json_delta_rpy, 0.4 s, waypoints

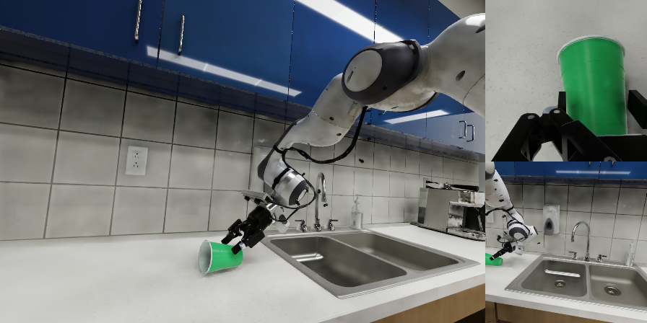R 613 218 64, -12 81 -57, 99 15 0, 66. Camera 29 450 297, 92 -40 6, -40 -91 8

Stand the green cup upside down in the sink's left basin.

{"arm": {"position": {"x": 0.5, "y": 0.8, "z": -16.6}, "rotation": {"roll": 0.2, "pitch": -0.2, "yaw": 0.0}, "grip": 0.76}}
